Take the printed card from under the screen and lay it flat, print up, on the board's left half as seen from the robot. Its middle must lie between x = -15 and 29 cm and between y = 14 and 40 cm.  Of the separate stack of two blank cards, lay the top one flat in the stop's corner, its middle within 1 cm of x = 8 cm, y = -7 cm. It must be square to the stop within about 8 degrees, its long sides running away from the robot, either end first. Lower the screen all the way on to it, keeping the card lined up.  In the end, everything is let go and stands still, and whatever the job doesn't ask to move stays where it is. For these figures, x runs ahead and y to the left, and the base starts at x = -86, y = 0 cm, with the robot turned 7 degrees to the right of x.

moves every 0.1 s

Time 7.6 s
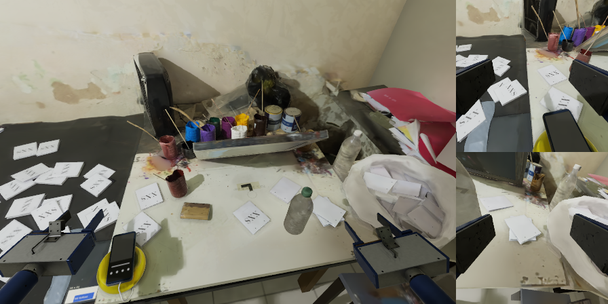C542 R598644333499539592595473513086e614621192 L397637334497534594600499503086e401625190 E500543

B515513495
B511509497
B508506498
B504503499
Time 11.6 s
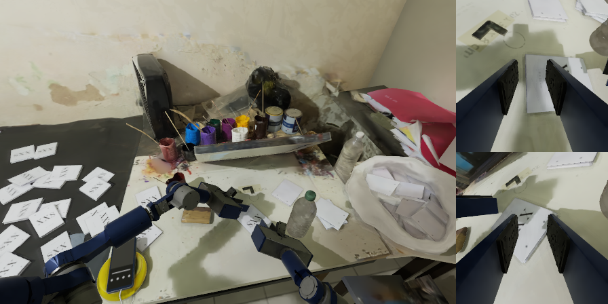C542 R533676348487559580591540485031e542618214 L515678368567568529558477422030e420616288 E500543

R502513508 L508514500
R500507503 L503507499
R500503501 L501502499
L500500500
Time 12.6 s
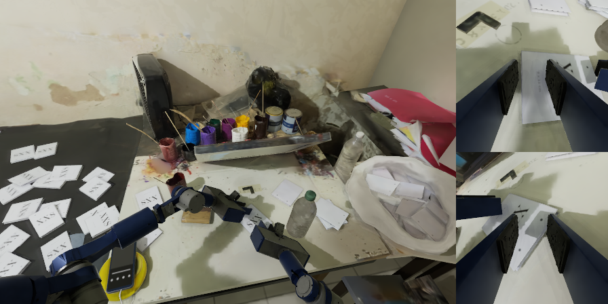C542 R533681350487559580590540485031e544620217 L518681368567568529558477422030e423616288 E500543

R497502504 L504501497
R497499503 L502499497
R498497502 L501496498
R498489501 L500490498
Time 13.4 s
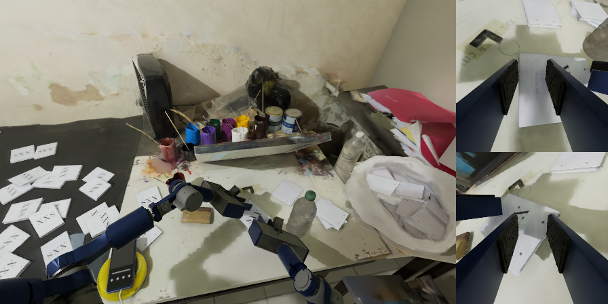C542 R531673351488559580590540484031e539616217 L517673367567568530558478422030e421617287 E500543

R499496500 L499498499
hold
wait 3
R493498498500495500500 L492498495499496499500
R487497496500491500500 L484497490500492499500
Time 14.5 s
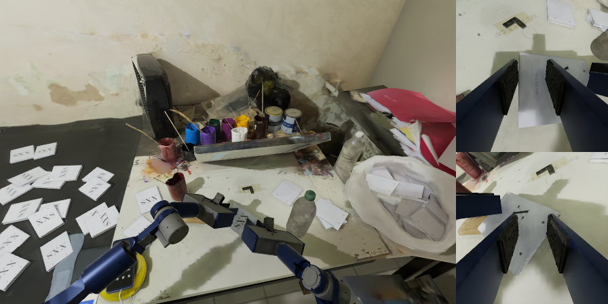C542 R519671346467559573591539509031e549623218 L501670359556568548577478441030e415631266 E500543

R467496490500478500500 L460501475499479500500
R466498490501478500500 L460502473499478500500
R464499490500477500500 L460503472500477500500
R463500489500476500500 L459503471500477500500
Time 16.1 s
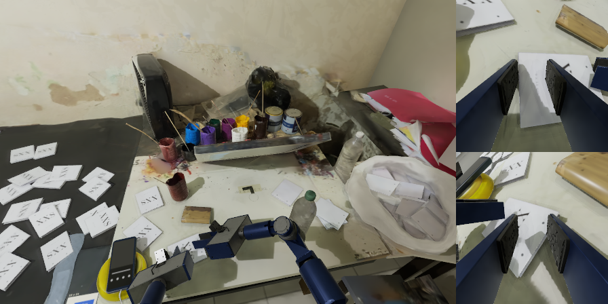C542 R473680334421559515544539581031e565629258 L454681326494568573592475531030e434627202 E500543

hold
hold
R504499501 L496498498
R508498503 L492497497
R507490503 L493490497
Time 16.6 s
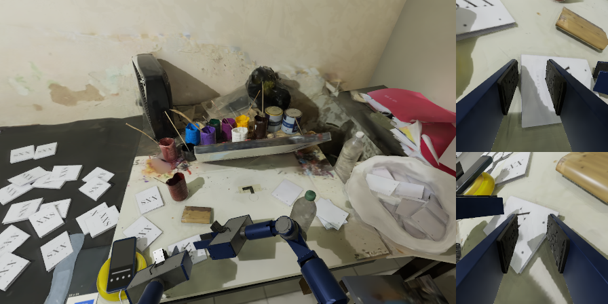C542 R475679334420559513543539581031e566630258 L453680326494568573592475530030e433627201 E500543

R505483503 L495483497
R512479500 L501480497501501500500
R520477497501499498500 L507478497501502500500
R534485492502500497500 L515484496501504499500
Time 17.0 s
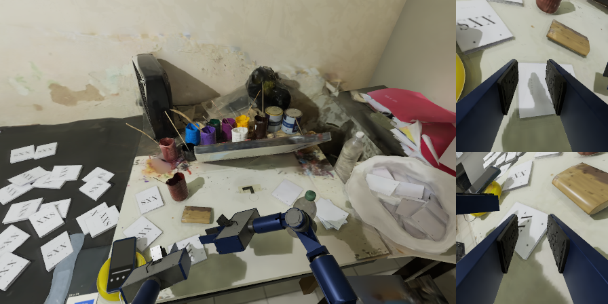C542 R482670334421560514543538582031e570631256 L454672325497567574593474528030e433626200 E500543

R544492489502500496500 L521491495501506498500
R550498485502500495500 L525495495501508498500
R552497486503501495500 L527497495501508498500
R555500485503501495500 L529499495501508498500
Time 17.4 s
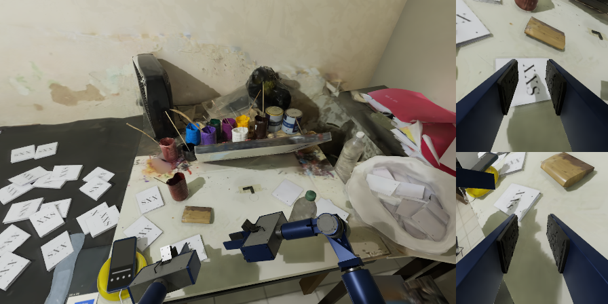C542 R503668328425564517546532583031e583635249 L465669323507565575594470517030e432626199 E500543

R556501484502500495500 L530499495502508498500
R559501485502501495500 L531499494502509498500
R560500486503501495500 L531499494501509498500e502498498
R562501488503500495504 L531500495501509497500e504498498
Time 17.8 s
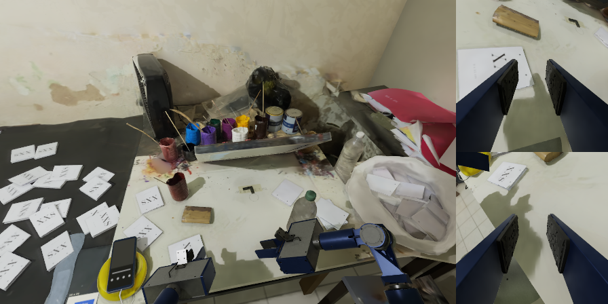C542 R527668322430568520549526583032e599636241 L478669321519563575594467504030e431626199 E500543

R564501491503500494500 L530499495502508497500
R566501495503501494500 L529500494502508498500
R566501498503501494500 L528500495501508498500
R567501505503501494500e543487495 L525500496501508498500
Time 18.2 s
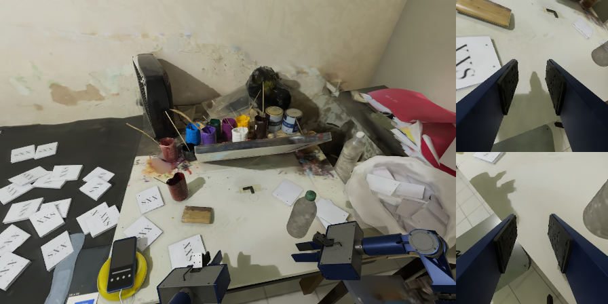C542 R555668321436573523551518584034e616633236 L491669318530561573593464492030e431627199 E500543

R567500511503500495500e541485500 L524499496502507498500e504499501
R566500519503500494500 L520499496501506499500e507497499
R563500526503501494500 L518499497500505499500
R555500537503501495506 L515500498501504499500
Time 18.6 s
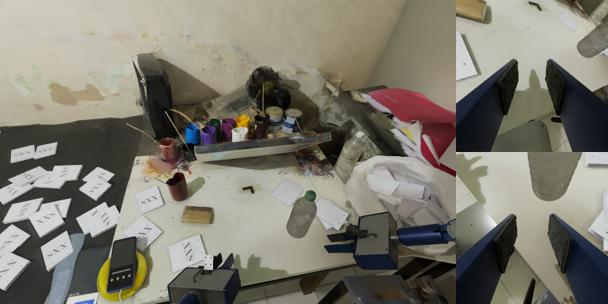C542 R582669330442577527553510584036e629628240 L499669317537559571591462483030e432627200 E500543

R547500545503501495506 L512500498501503499500
R530499550503501495500 L507500499
R516499553502501495500 L503500499e506496496
R507500551502500496500 Le507495495
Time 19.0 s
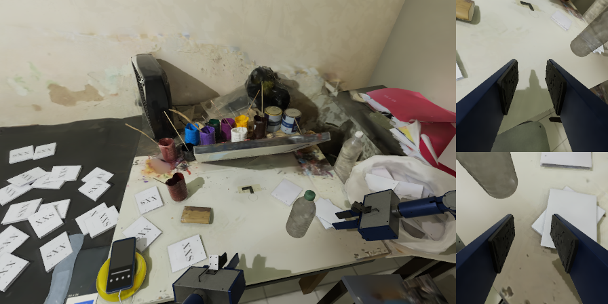C542 R593669350448580530554504584040e631623257 L502668317540558571590462481030e433627201 E500543

R503501547502500496500
R500507537502500497500
R499512529
R498515517
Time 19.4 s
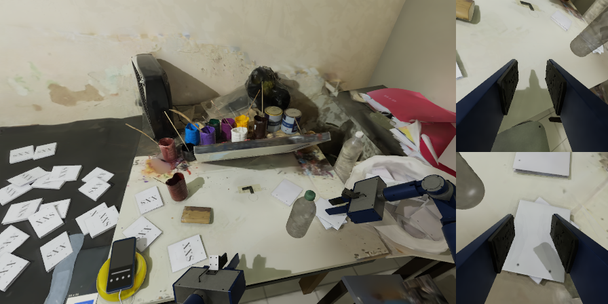C542 R593673364450581532554500584040e627620269 L503668317540558571590462481030e434626200 E500543

R498514510 Le506496496
R499508504 Le506496496
R500502501
hold
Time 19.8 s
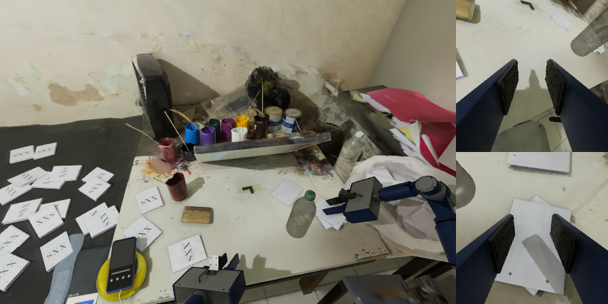C542 R593676366450581532554500584040e626620270 L502668316539558571590462481030e435625199 E500543

hold
R502506501
R504512502
R503510502
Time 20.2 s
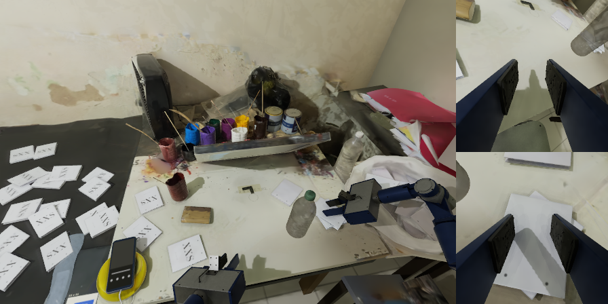C542 R594679366450581532554500584040e625620271 L502668316539558571590462481030e435625199 E500543

R501506501
R500504500
R500504500
R500503500
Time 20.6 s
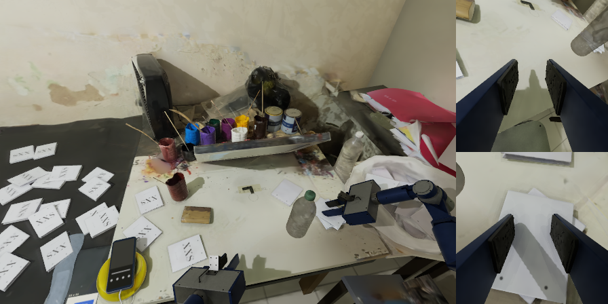C542 R594680367450581532554500584040e625620271 L502668316540558571590462481030e435625199 E500543

hold
R500501497
R501500495
R501501492
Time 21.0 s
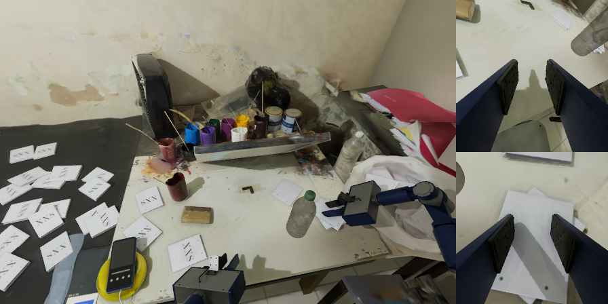C542 R594681366450580533554499584040e625621270 L502668316539558571590462481030e435625199 E500543

R501501490
R501501493
R501501497
hold
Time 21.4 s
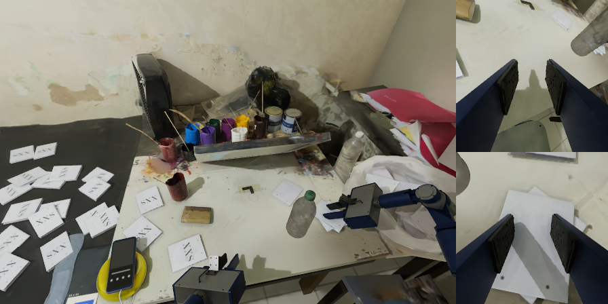C542 R594681364450580533554499584040e626621267 L502668316539558571590462481030e435625199 E500543

hold
R500489500
R500478500
R499462501498503500505
R498451502495506501505
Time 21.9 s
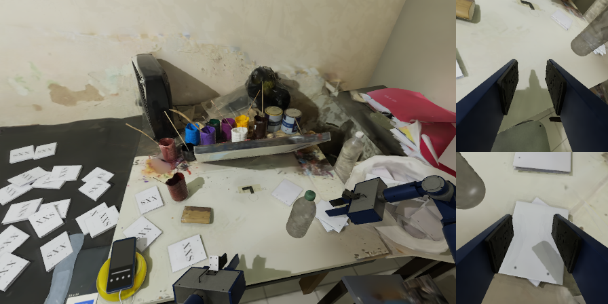C542 R593670363451581531557503582043e628619269 L502668316539558571590462481030e435625199 E500543

R497442503493507502507
R496437503491509502506
R494432504490510502507
R491431504490509503505
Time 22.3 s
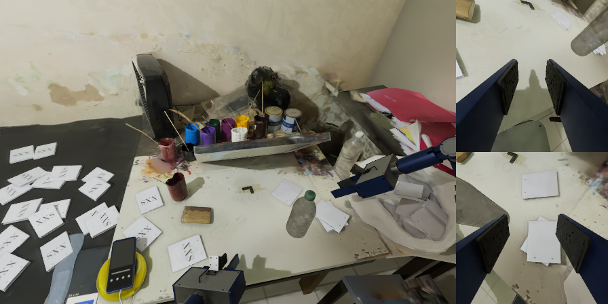C542 R591643364452584525567517572053e629610281 L502668316539558571590462481030e435625199 E500543

R479433503492508502505
R468435503494506502500
R458447502497503501500
R453458502
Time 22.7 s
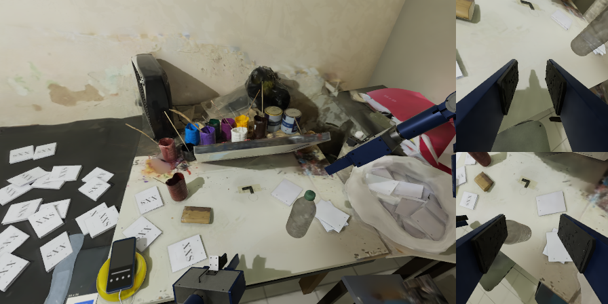C542 R577619364452585522572524565057e623600294 L502668316539558571590462481030e435625199 E500543

R461471501
R472479502
R486490500
R496496500
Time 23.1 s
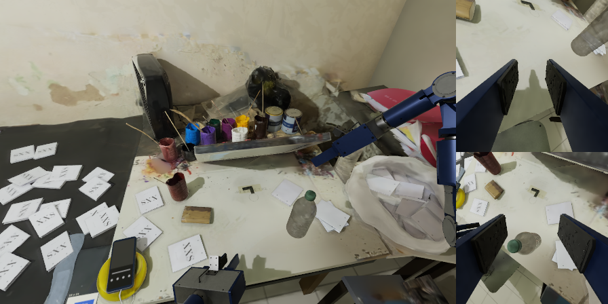C542 R567612365452585522572524565057e616597299 L502668316539558571590462481030e435625199 E500543

hold
hold
L502498503e499503505
L508494511500500499500e501507515
L516489522500499498500e505510528
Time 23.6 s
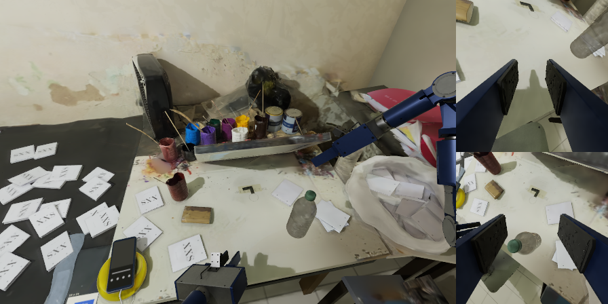C542 R567612364452585522572524565057e616597299 L504667319540558571590461481030e436627204 E500543

L522482532501498497500e508512540
L524474540502497497500e510512551
L525467545502495498500e512509560
L524460548503494499500e514503567
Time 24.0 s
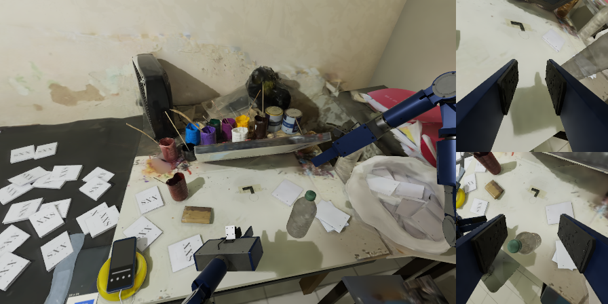C542 R567612364452585522572524565057e616597299 L515656335538556574590458486030e440631225 E500543

L521454549505493500500e514497569
L516448548506492501500e514490568
L511445545507492501500e513484565
L507444541509491501500e512480558
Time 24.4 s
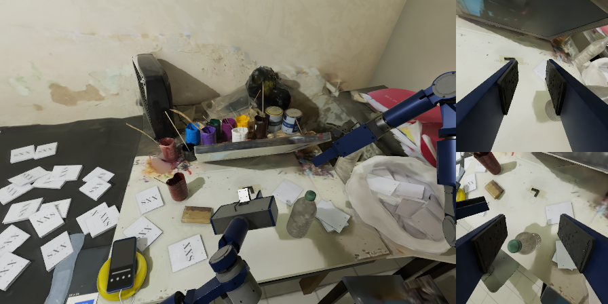C542 R567612364452585522572524565057e616597299 L521636354528550582591459494030e445626252 E500543

L503447535509490501500e511477550
L500452527508492500500e509478540
L499462520507494500500e506482529
L499477511504496500500e504488517
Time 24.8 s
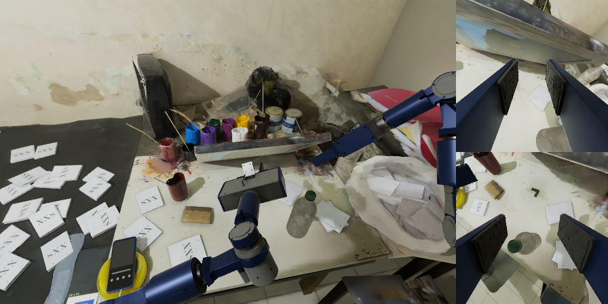C542 R567612364452585522572524565057e616597299 L521619364518541589591459500030e448619267 E500543

L500490504e503495507
L500498501
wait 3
B499496498
B498491496
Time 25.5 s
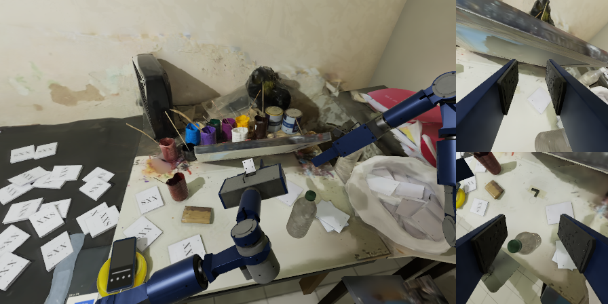C542 R567612364452585522572524565057e617597299 L521618365518540590591459500030e449618269 E500543

B497487494
B496483493
B495482493
B495481492
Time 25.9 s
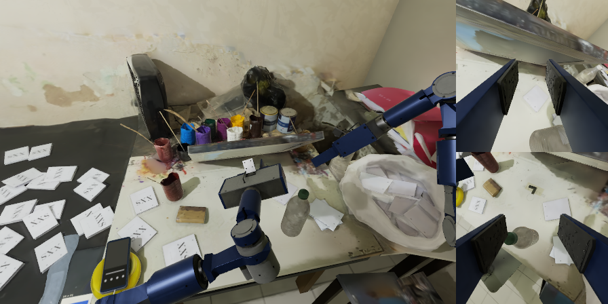C542 R567612364452585522572524565057e617597299 L521618365518540590591459500030e449618269 E500543

B495481492
B495481492
B495481493
B495481493
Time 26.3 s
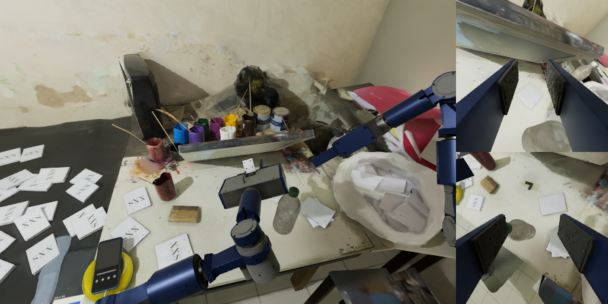C542 R567612364452585522572524565057e617597299 L521618365518540590591459500030e449618269 E500543

B494481492
B494481493
B494482492
B495482492
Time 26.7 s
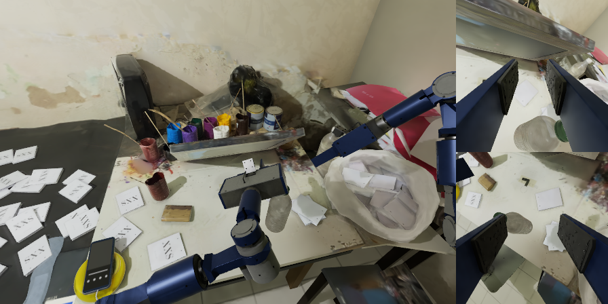C542 R567612364452585522572524565057e616597299 L521618365518540590591459500030e449618269 E500543

B495482493
B495481493
B495481493
B495481493
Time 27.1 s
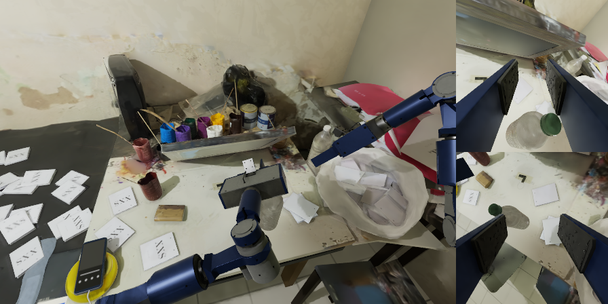C542 R567612364452585522572524565057e616597299 L521618365518540590591459500030e449618269 E500543

B495481492
B495481492
B495481492
B495481492
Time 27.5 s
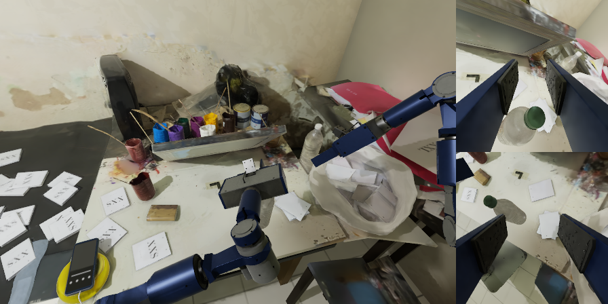C542 R567612364452585522572524565057e616597299 L521618365518540590591459500030e449618269 E500543

B495482493
B495482493
B495482493
B495481493
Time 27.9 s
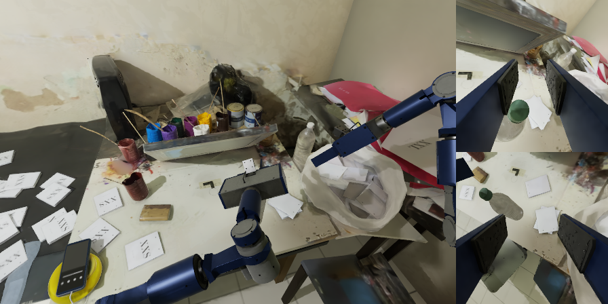C542 R567612364452585522572524565057e617597299 L521618365518540590591459500030e449618269 E500543

B495481492
B495481492
B494481492
B494481492
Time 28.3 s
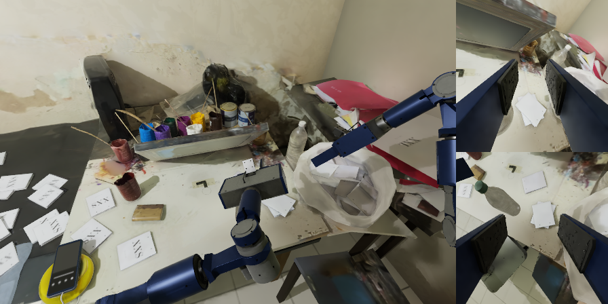C542 R567612364452585522572524565057e616597299 L521618365518540590591459500030e449618269 E500543

B494481493
B495481493
B495481492
B495481492
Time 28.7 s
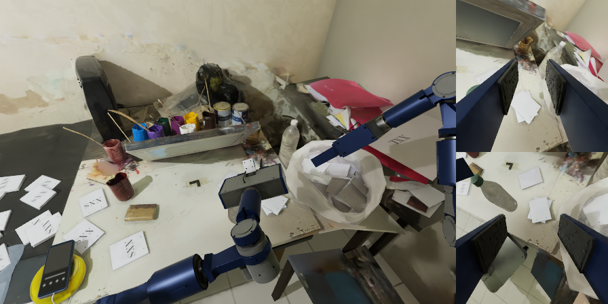C542 R567612364452585522572524565057e616597299 L521618365518540590591459500030e449618269 E500543

B495481492
B495481492
B495482493
B495482493
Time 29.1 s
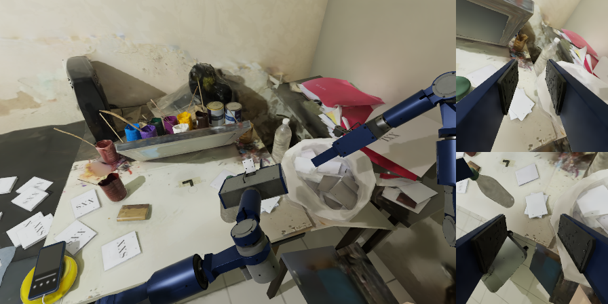C542 R567612364452585522572524565057e617597299 L521618365518540590591459500030e449618269 E500543

B495482493
B495481493
B495481492
B496486494
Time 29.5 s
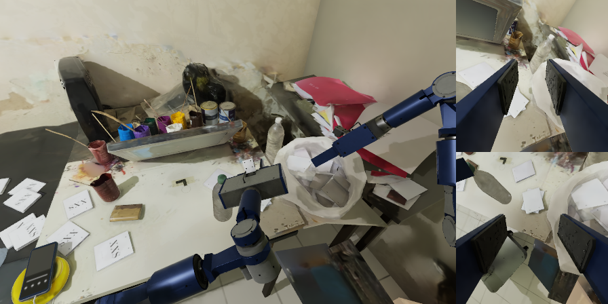C542 R567612364452585522572524565057e616597300 L521618365518540590591459500030e448618269 E500543

B497491497
hold
hold
hold
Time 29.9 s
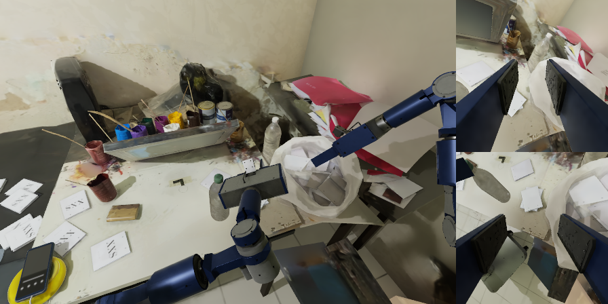C542 R567612364452585522572524565057e616598299 L521618365518540590591459500030e449618269 E500543

hold
R500507500e500507500 L500507500e500507500
R500514500e500514500 L500514500e500514500
R500518500e500519500 L500518500e500518500
R500518500e500519500 L500518500e500518500
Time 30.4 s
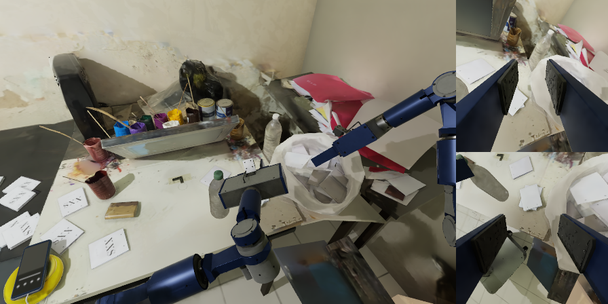C542 R567612365452585522572524565057e616597299 L521617365518540590591459500030e449618269 E500543

R500518500e500518499 L500518500e500518500
R500518500e500518499 L500518500e500518500
R500518500e500518500 L500518500e500518500
R500519500e500519500 L500518500e500518500
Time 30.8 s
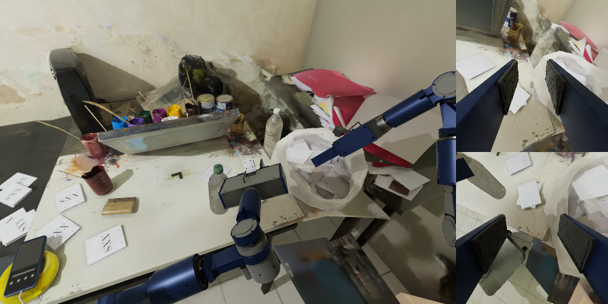C542 R567612364452585522572524565057e616597299 L521617365518540590591459500030e449618269 E500543

R500518500e500518500 L500518500e500518500
R500518500e500518500 L500518500e500518500
R500518500e500518500 L500518500e500518500
R500518500e500518500 L500518500e500518500
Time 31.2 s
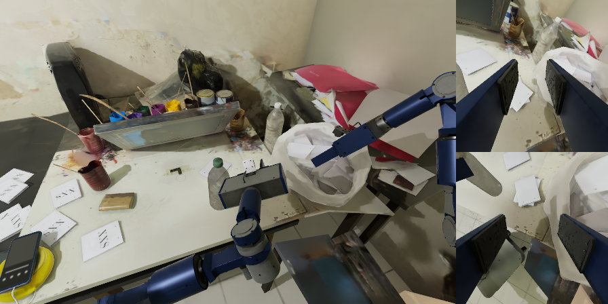C542 R567612364452585522572524565057e616597299 L521617365518540590591459500030e449618269 E500543

R500518500e500518500 L500518500e500518500
R500518500e500518500 L500518500e500518500
R500518500e500519500 L500518500e500518500
R500518500e500518500 L500518500e500518500
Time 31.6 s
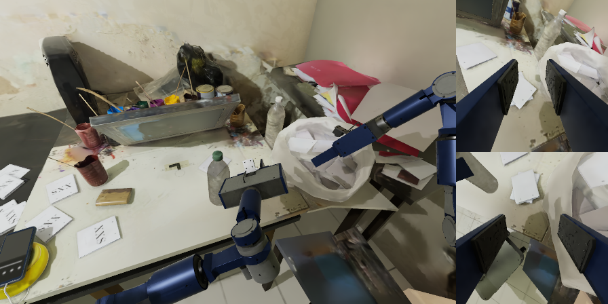C542 R567612364452585522572524565057e616597299 L521617365518540590591459500030e449618269 E500543

R500518500e500518500 L500518500e500518500
R499518500e500518500 L500518500e500518500
R500512500e500513500 L500512500e500512500
R500506500e500507500 L500507500e500506500
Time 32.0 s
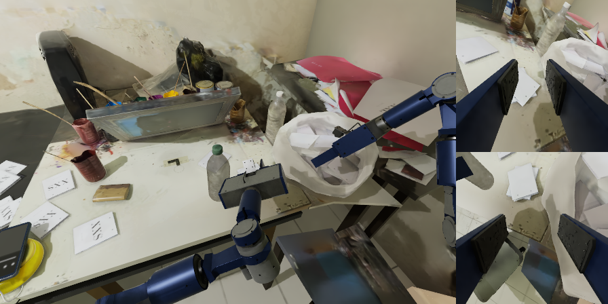C542 R567612364452585522572524565057e616597299 L521618365518540590591459500030e449618269 E500543

R500504500e501504500 L500503500e500503500
R500503500e501504500 L500503500e501504500
R500503500e501504501 L500503500e501505501
R500503500e501505501 L500503500e501505501
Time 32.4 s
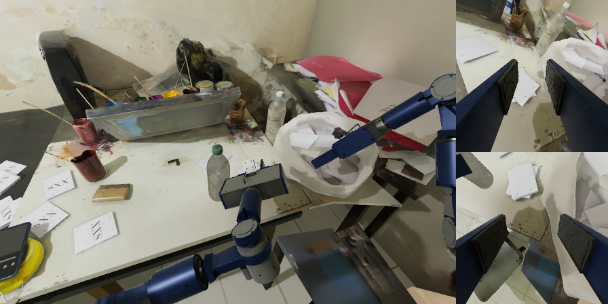C542 R567613364452585522572524565057e616598299 L521618365518540590591459500030e449618269 E500543

R500503500e501505501 L500503500e501506501
R500503500e501505502 L500503500e502507502
R500503500e500505501 L500504500e501505501
R500503500e500504500 L500503500e501503500
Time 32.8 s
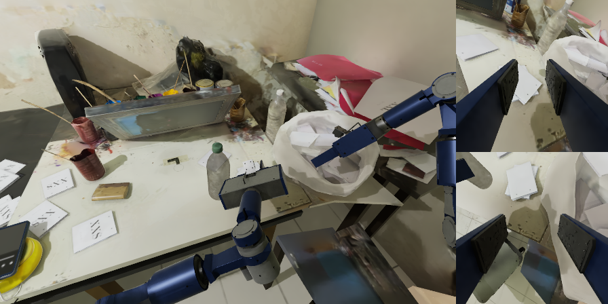C542 R567613364452585522572524565057e616597299 L521618365518541590591460500030e449618268 E500543

R500503500e501504500 L500503500e501504500
R500503500e501504501 L500503500e501505501
R500503500e501505501 L500503500e501505502
R500503500e501505501 L500503500e502506502
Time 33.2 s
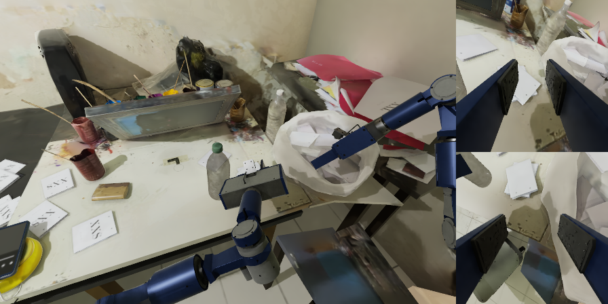C542 R567613364452585522572524565057e616598299 L521618365518540590591459500030e449618268 E500543

R499503500e501505502 L500502500e502507501
R500503500e500505501 L500504500e501505501
R500503500e500504500 L500503500e500503501
R500504500e501504500 L500503500e501504500
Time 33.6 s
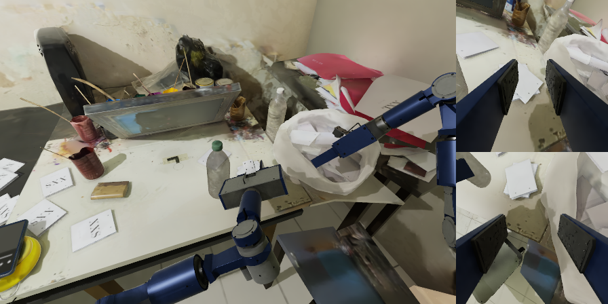C542 R567613364452585522572524565057e616597299 L521618365518541590591460500030e449618268 E500543

R500503500e501504500 L500503500e501505500
Re501503501 Le501504501
Re501503501 Le501504502
Re501503501 Le501504502
Re501503501 Le502504501
Re501503501 Le502504501
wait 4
R491504506 L500503501
